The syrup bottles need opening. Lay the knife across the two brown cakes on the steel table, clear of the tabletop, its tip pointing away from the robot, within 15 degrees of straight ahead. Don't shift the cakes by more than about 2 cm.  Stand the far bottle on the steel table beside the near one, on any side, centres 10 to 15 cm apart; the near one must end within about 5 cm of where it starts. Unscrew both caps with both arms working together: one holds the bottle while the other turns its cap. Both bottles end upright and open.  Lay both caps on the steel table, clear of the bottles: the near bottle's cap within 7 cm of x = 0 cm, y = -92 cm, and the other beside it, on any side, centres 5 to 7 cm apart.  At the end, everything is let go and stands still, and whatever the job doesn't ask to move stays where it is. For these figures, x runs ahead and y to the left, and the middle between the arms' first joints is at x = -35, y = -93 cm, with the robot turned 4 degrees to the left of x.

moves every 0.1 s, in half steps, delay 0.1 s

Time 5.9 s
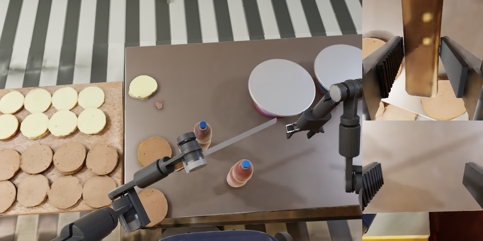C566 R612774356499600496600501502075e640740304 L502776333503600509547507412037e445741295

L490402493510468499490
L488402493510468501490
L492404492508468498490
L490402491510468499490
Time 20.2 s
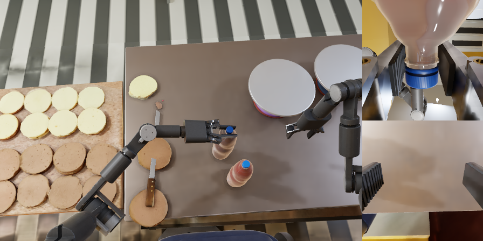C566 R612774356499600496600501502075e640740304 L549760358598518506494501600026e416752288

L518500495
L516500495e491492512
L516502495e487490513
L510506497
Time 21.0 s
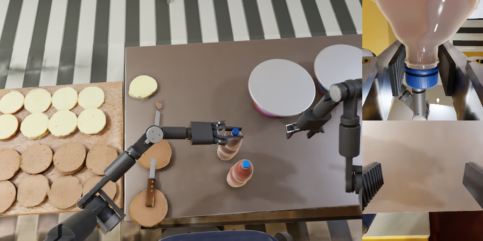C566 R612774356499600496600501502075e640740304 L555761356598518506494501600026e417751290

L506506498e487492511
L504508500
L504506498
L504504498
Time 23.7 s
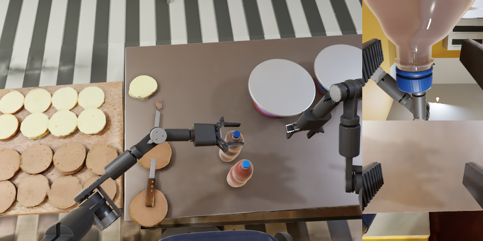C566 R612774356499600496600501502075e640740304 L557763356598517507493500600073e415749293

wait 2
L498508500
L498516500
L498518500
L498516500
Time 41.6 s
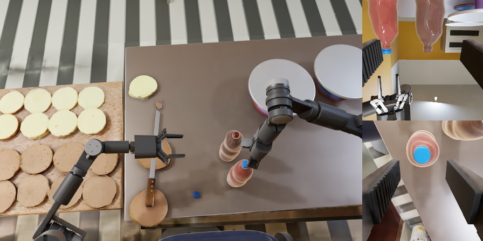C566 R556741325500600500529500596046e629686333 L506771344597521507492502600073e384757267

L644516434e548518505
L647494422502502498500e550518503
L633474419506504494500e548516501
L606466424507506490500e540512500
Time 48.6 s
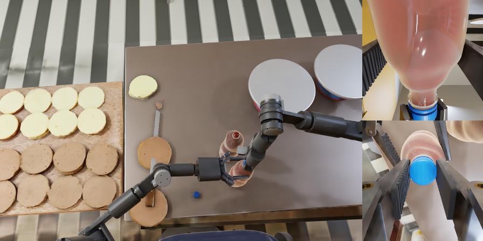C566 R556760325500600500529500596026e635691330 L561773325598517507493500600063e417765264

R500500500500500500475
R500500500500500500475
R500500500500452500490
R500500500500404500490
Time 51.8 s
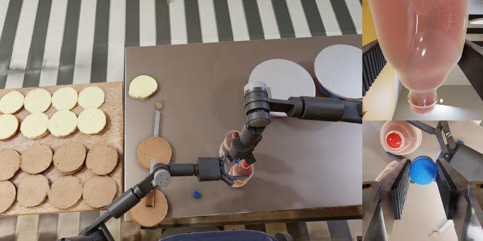C566 R544744325500600500414500449026e623665334 L561773325598517507493500600063e417765264

L500500500500500500512
L500500500500500500511
L500500500500500500506
hold
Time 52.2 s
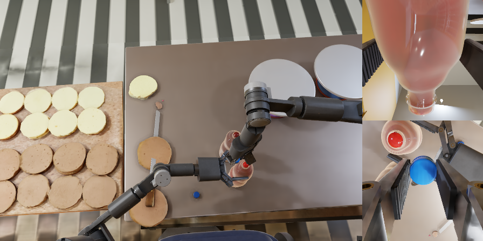C566 R544744325500600500414500449026e623665334 L561773325598517507493500600072e417765264

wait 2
L484488499
L470474498
L480484499
L494496500
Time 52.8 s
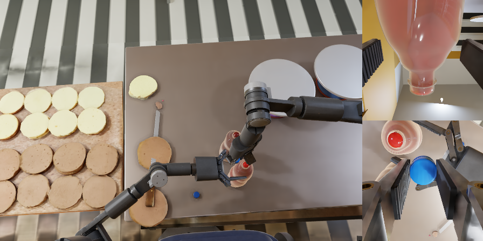C566 R544744325500600500414500449026e623665334 L558769325598517507493499600073e414765264

hold
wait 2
L496502498e494498504
L484504497500502500500e481496509
L468508496500506500500e463492516
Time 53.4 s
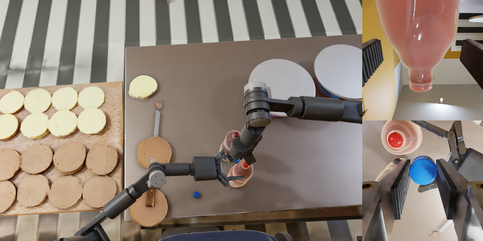C566 R544744325500600500414500449026e623665334 L556770325598517507493500600073e412765264

L454508495502508502500e447486523
L440510497502508502500e428480528
L426508498502508502500e412472531
L412506501502508504500e402462533
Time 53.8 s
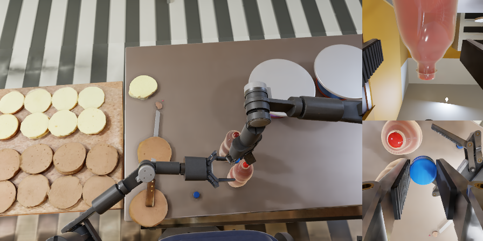C566 R544744325500600500414500449026e623665334 L546771323599517501499500600073e400761269

L402500505502506504500e394452534
L393494510502504504500e388440532
L387486514e386430530
L385476520500502504500e388420526
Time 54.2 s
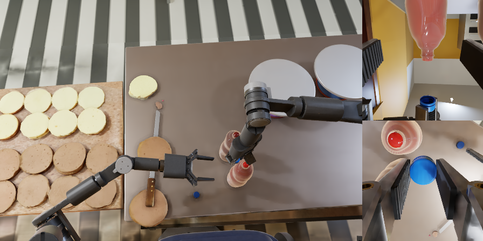C566 R544744325500600500414500449026e623665334 L526769323598517496504499600073e379751275

L385468522e395412520
L388460526500496502500e399408512
L392456528500492502500e404404503
L398452528500492502500e414406497
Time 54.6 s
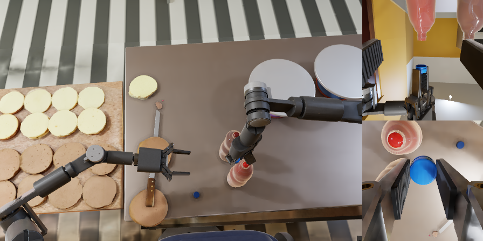C566 R544744325500600500414500449026e623665334 L503760327598517497503500600073e357733279

L408448527500492502500e426410492
L418450528500490502500e439416489
L431454524500490500500e449426485
L445462519500492500500e461440486
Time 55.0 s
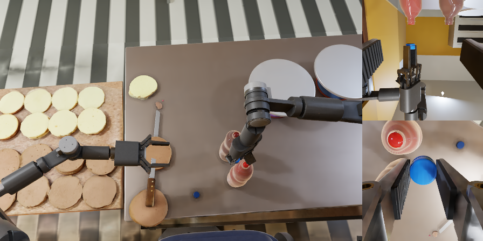C566 R544744325500600500414500449026e623665334 L486748332599517503497501600073e343716277

L459472514e473456488
L475482509502498502500e484474493
L492492506e494488496
L498498500
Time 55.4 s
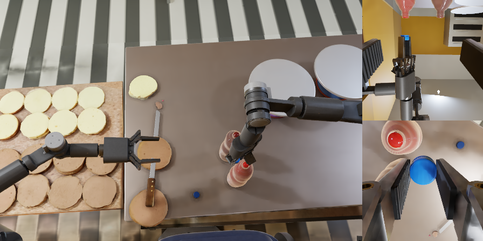C566 R544744325500600500414500449026e623665334 L479743334598517506494501600073e338708275

hold
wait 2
R490516501498498500490e494510502
R464562504494492502490e472534506
R434620504490482501490e443564509
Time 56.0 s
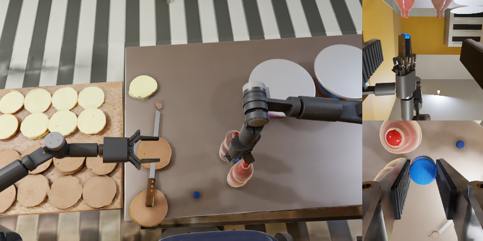C566 R542747326500600499415500448026e621668334 L479743334598517506494500600073e338707275

R418670499490474499490e418590505
R412704489494468500490e402606497
R417720479498462500490e397612484
R429710472502460498490e397608472
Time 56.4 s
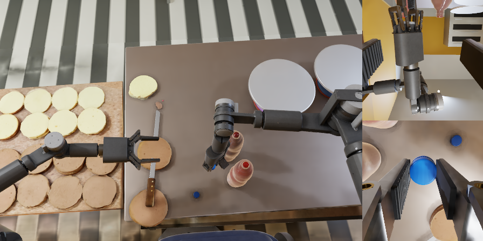C566 R524784328499600496428496431026e605685334 L479743334598517506494500600073e338707275

R442682471504462498490e408594465
R453638473506466498490e428570466
R471580478504480498490e453542477
R487530485500492500490e482516491
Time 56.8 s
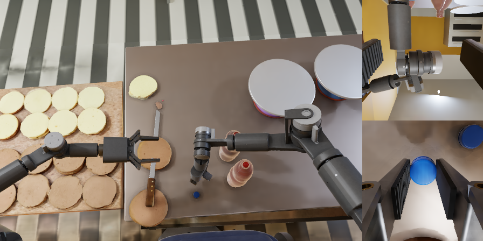C566 R513818324500600500448500414026e588702329 L479743334598517506494500600073e338707275

R498506494
hold
hold
hold
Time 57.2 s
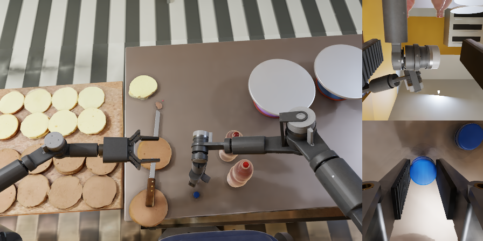C566 R512820323500600500450500413026e586704328 L479743334598517506494500600073e338707275

hold
R500512500
R502524500
R504526496
R504526496
R502516498500500500523
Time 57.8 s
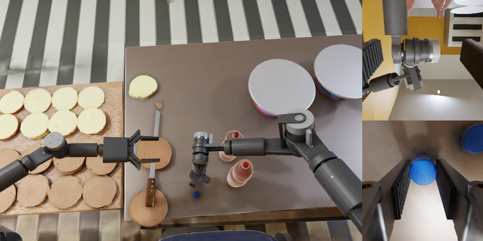C566 R512824324500600500450500413026e586706327 L479743334598517506494500600073e338707275

R500506498500500500523
R500500498500500500521
R500500498500500500505
hold
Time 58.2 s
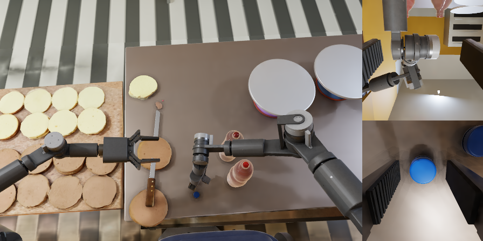C566 R513825323500600500450500413047e586707327 L479743334598517506494500600073e338707275

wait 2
R500484500
R500470500
R498460504500500500527e510488507
R498456504500500500527e512486507
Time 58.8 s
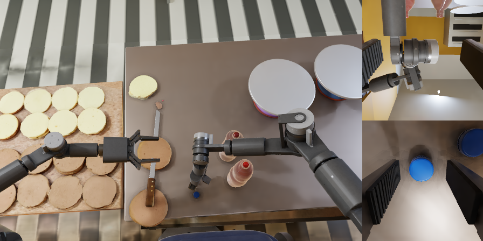C566 R513821323501600500451501413055e587704328 L479743334598517506494500600073e338707275

R498442502500500502518
R500426502
R498420506
R498420506
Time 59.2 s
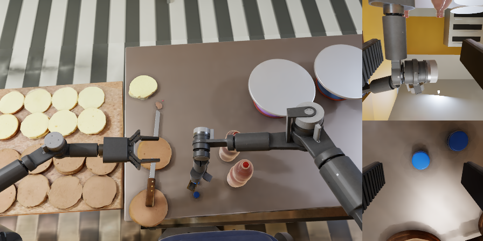C566 R513809322501600500451500413073e589699330 L479743334598517506494500600073e338707275

R498434506
R498448506
R500474504
R500492504
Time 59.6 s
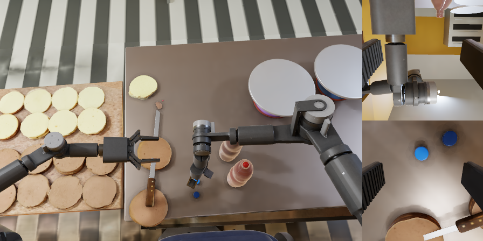C566 R513796323500600500451500413073e590691332 L479743334598517506494500600073e338707275

hold
hold
hold
hold
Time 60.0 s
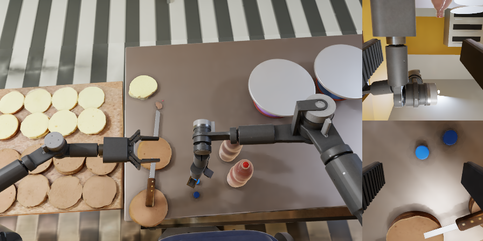C566 R513796323500600500451500413073e590691332 L479743334598517506494500600073e338707275

hold
hold
hold
hold
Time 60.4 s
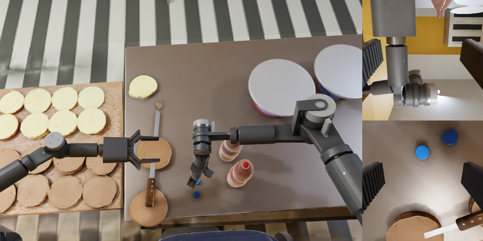C566 R513796323500600500451500413073e590691332 L479743334598517506494500600073e338707275

hold
hold
hold
hold
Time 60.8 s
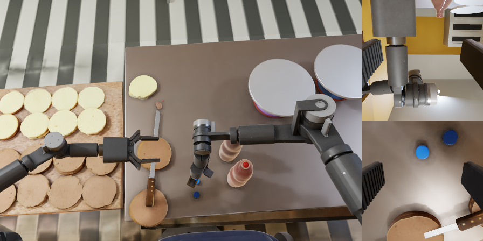C566 R513796323500600500451500413073e590691332 L479743334598517506494500600073e338707275

done
